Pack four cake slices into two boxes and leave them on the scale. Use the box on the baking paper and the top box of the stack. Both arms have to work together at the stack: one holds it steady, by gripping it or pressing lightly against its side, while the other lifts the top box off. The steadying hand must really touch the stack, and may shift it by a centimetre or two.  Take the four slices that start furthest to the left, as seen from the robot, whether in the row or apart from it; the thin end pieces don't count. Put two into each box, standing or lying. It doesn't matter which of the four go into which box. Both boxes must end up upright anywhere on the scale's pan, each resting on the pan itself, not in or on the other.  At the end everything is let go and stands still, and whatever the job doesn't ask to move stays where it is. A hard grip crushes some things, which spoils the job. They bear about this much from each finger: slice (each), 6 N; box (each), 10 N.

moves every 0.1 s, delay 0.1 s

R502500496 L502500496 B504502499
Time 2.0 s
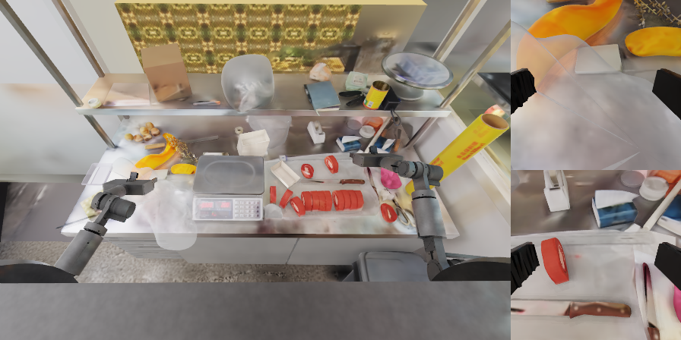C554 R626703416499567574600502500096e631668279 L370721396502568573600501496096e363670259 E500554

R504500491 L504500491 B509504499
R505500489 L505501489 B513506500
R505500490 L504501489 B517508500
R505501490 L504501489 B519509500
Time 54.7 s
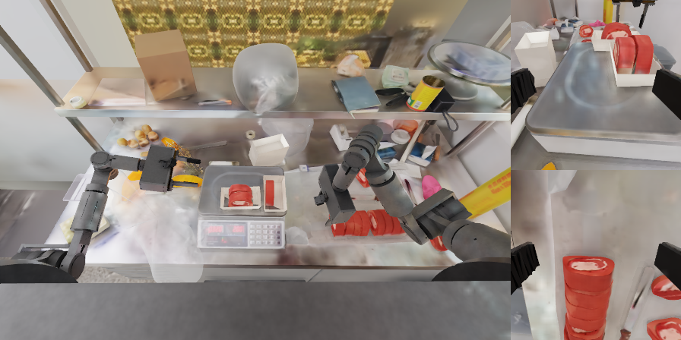C555 R567688332500600501490499599096e624657304 L450665364595531503503500400096e369665286 E500554

R526525494499499499500
R513513496
R503503498
hold
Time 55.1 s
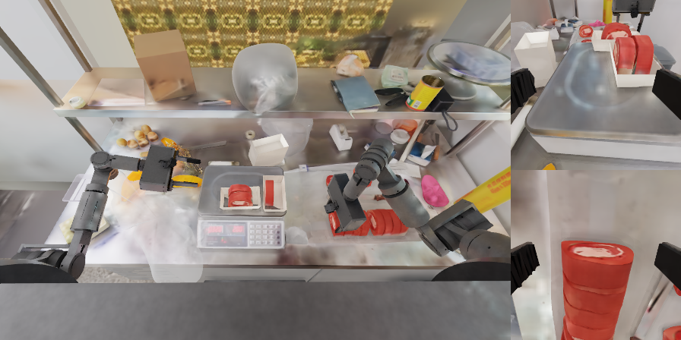C555 R574694331501600500489500599096e635660298 L450665364595531503503500400096e369665285 E500554

hold
R509508501500504500500
R518516502500508500500
R518518501500506500500
R514518500
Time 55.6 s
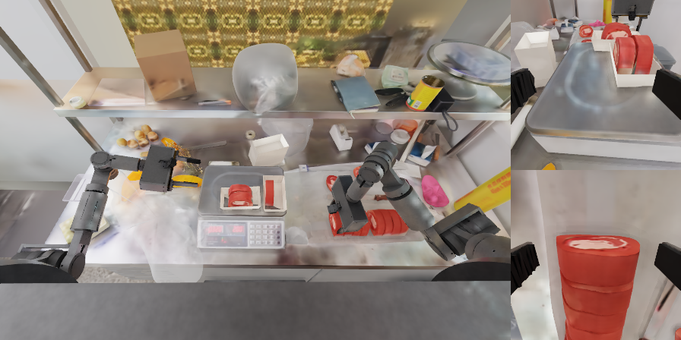C555 R579699331500600500496500600096e639661295 L450665364595531503503500400096e369665285 E500554

R508511499
R502503499
hold
hold
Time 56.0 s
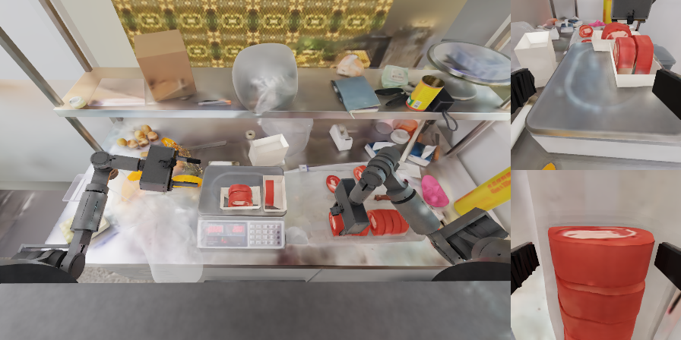C555 R581702331500600500497500600096e642661292 L450665364595531503503500400096e369665285 E500554

R500511500500501500500
R500522500500502499500
R501518499499501499474
R500510499499500500474
R500504500500500500492
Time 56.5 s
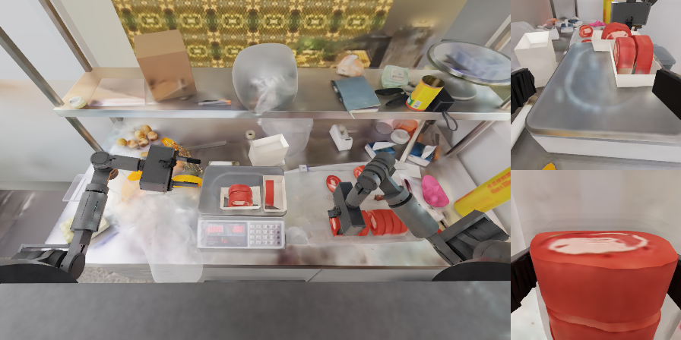C555 R581709331501600499498501600073e642662290 L450665364595531503503500400096e369665285 E500554

hold
R501499500
R500497500
R497482500
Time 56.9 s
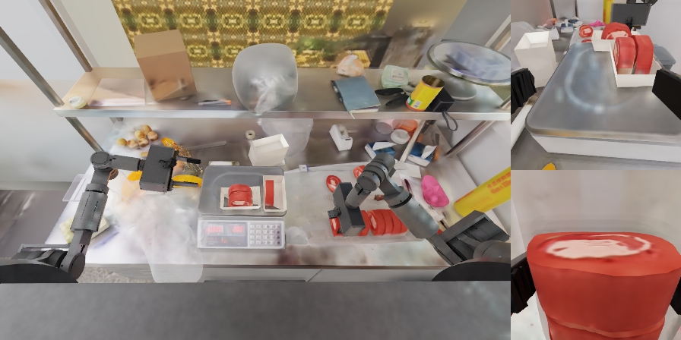C555 R581708331501600499498501600072e641662292 L450665364595531503503500400096e369665286 E500554

R495467500
R487458503
R481453506
R467458511501501501500
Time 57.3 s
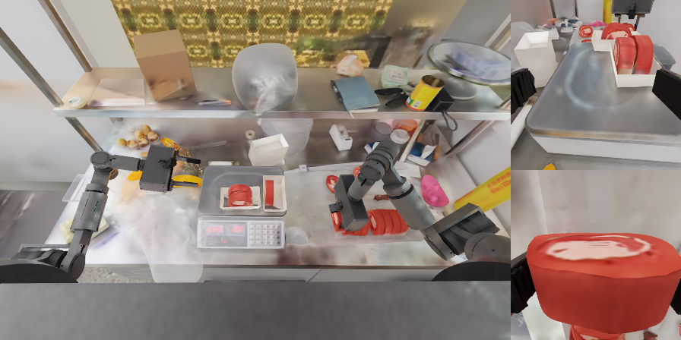C555 R577691331502600499498501600072e632659300 L450665364595531503503500400096e369665285 E500554

R455463514
R452466514500501501500
R450467515500502501500
R449473517
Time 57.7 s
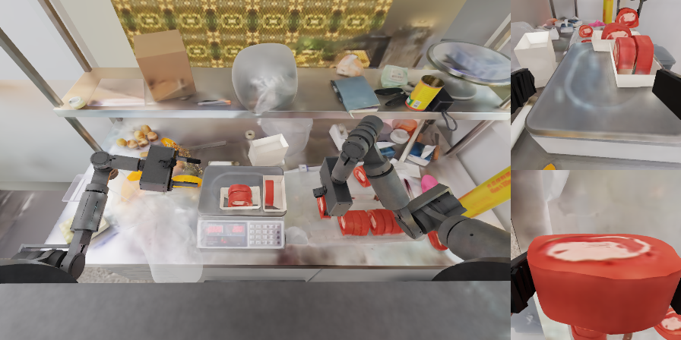C555 R557675338501600499501501600072e611651312 L450665364595531503503500400096e369665285 E500554

R447478519500501500500
R447487521500502500500
R447495522
R458500518500501500500
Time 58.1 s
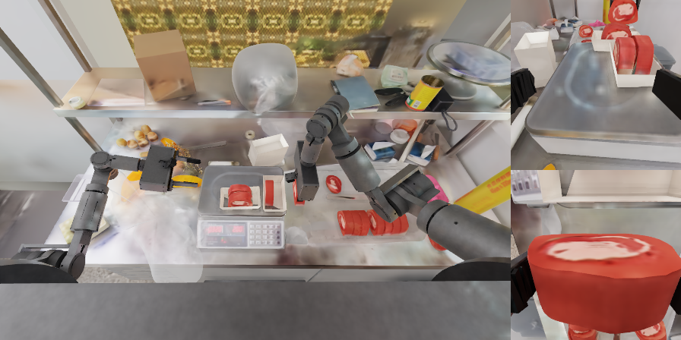C555 R534670348501600499503501600071e593641318 L450665364595531503503500400096e369665285 E500554

R467501514
R483500507
R497499500
hold
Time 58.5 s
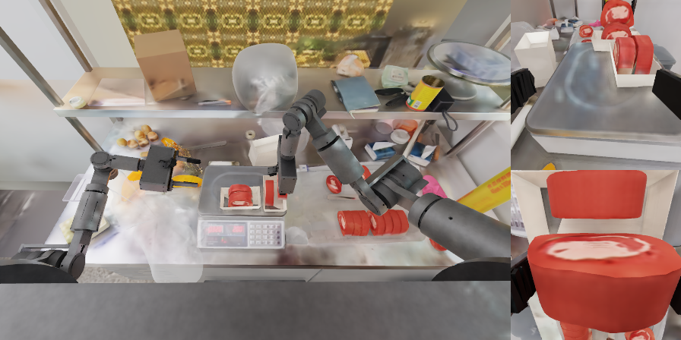C555 R526670351501600499504501600072e585636320 L450665364595531503503500400096e369665285 E500554

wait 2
R496511500
R492521499501500500500
R496522498
R500520498
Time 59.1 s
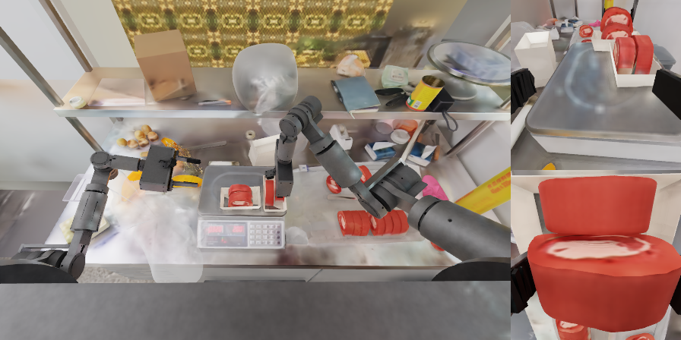C555 R523676351501600500504500600071e586638318 L450665364595531503503500400096e369665285 E500554

R501516499
R500513500
R500508500500500500525
R501503500500500500525
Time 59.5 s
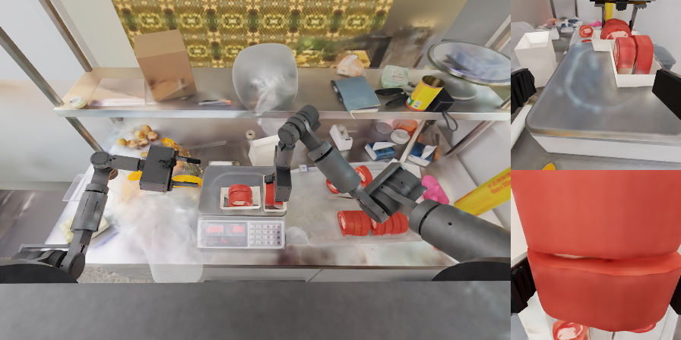C555 R523682351501600500504500600090e586640316 L450665364595531503503500400096e369665285 E500554

R500501500500500500505e497503495
Re496502495
hold
hold
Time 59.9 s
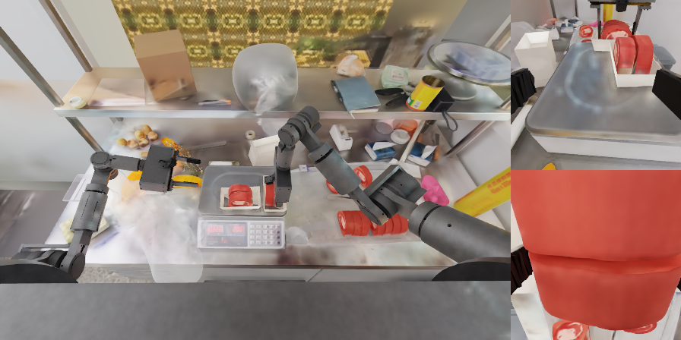C555 R523682351501600500504500600096e586641315 L450665364595531503503500400096e369665285 E500554

hold
hold
R500483500
R500466500
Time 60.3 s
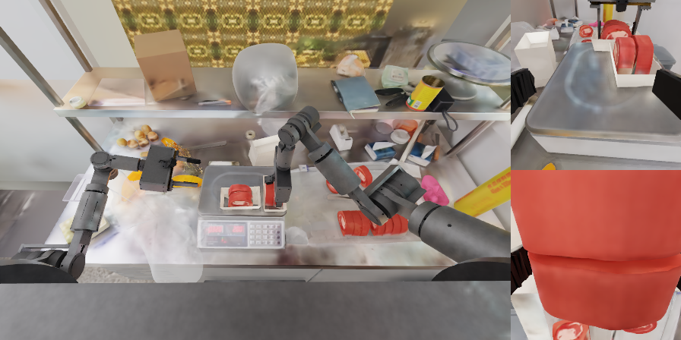C555 R524679351501600500504500600096e586639316 L450665364595531503503500400096e369665285 E500554

R508460501
R518458501
R524469502
R528480502
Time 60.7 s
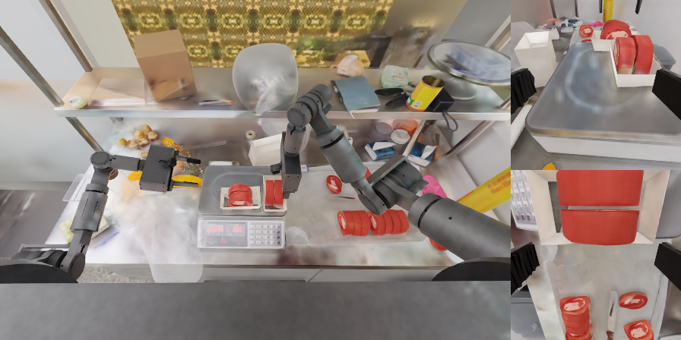C555 R531662350501600500504500600096e586635320 L450665364595531503503500400096e369665285 E500554

R516491501e505503500
R503499501e498502497
hold
hold
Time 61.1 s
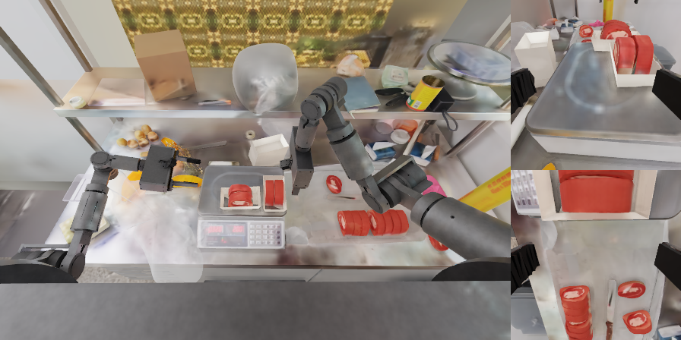C555 R535660351501600500504500600096e588635321 L450665364595531503503500400096e369665285 E500554

hold
hold
hold
hold
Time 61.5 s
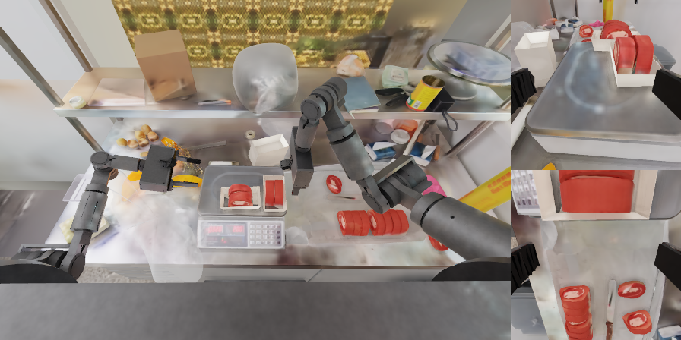C555 R535660351501600500504500600096e588635321 L450665364595531503503500400096e369665285 E500554

hold
hold
hold
hold
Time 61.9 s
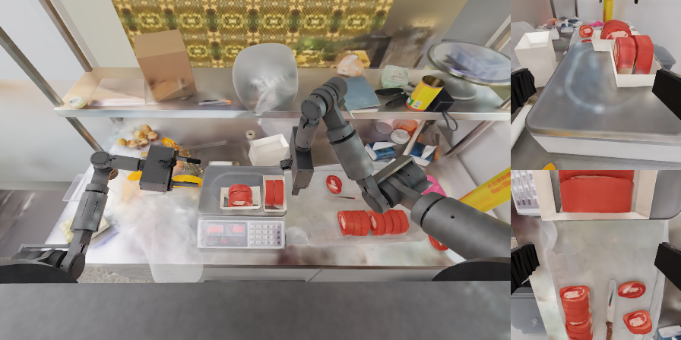C555 R535660351501600500504500600096e588635321 L450665364595531503503500400096e369665285 E500554

hold
hold
hold
hold
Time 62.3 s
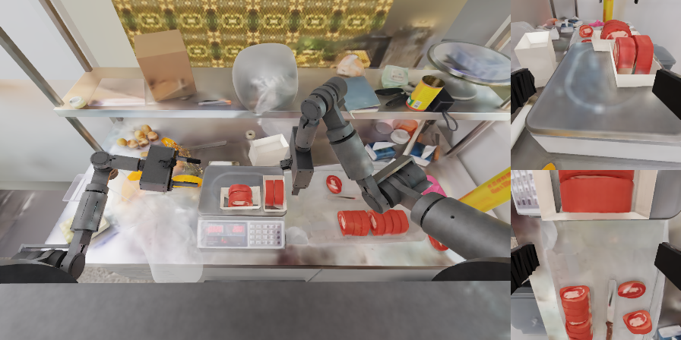C555 R535660351501600500504500600096e588635321 L450665364595531503503500400096e369665285 E500554

done
